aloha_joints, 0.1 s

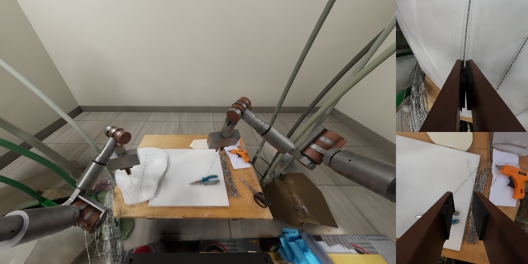R joints -25 79 46 -75 38 102 40, 683 -114 173, 33 7 -94, 21 -98 0, 22. L joints -119 -85 104 -97 -13 124 -49, 620 390 55, -2 4 -100, 33 -94 -5, 2. Torso joints 0. Base. Camera 152 2 699, 79 0 -61, 0 -100 0
[-2.073, -1.475, 1.812, -1.687, -0.231, 2.168, -0.848, 0.03, -0.437, 1.382, 0.799, -1.316, 0.671, 1.778, 0.699, 0.31, 0.000, 0.000, 0.000, 0.000]

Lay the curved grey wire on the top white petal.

[-2.073, -1.475, 1.812, -1.687, -0.231, 2.168, -0.848, 0.00, -0.444, 1.415, 0.838, -1.233, 0.640, 1.761, 0.735, 0.28, 0.000, 0.000, 0.000, 0.000]
